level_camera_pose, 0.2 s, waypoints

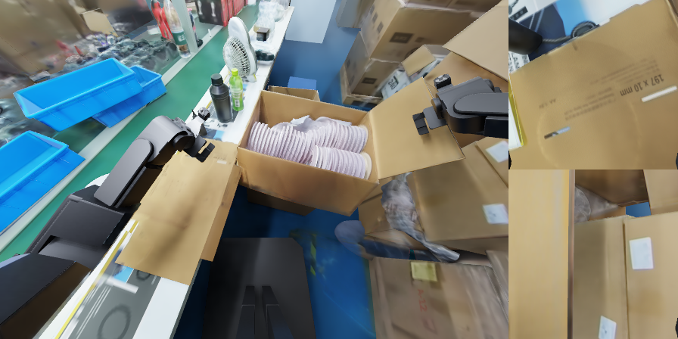R 605 300 348, 77 59 24, 63 -76 -17, 99. L -199 392 336, 2 84 55, 79 32 -52, 99. Base. Camera 543, 0 87 50, 100 0 0
R651575337577559524563424483099 L450598334502584555579532448099 B500500500

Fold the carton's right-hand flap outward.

R661583334575561524565426483099
